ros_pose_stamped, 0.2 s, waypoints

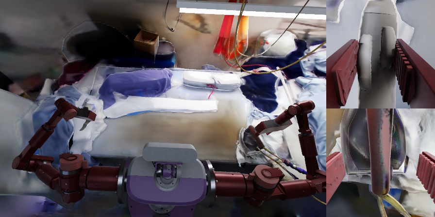R 332 -594 160, -1 0 -100, 22 -98 0, 62. L 390 498 136, 20 -9 -98, -18 -98 5, 27. Camera -99 28 1179, 49 0 -87, 4 -100 3
right_pose: {position: {x: 0.3325, y: -0.5937, z: 0.1604}, orientation: {x: -0.994, y: -0.109, z: 0.006, w: 0.000}}
right_gripper: {position: 0.0619}
left_pose: {position: {x: 0.3901, y: 0.4980, z: 0.1362}, orientation: {x: 0.990, y: -0.086, z: 0.104, w: 0.036}}
left_gripper: {position: 0.0274}

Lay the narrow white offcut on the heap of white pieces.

right_pose: {position: {x: 0.3325, y: -0.5938, z: 0.1605}, orientation: {x: -0.994, y: -0.109, z: 0.006, w: 0.000}}
right_gripper: {position: 0.0620}
left_pose: {position: {x: 0.3732, y: 0.5290, z: 0.1474}, orientation: {x: 0.993, y: -0.066, z: 0.101, w: 0.010}}
left_gripper: {position: 0.0000}
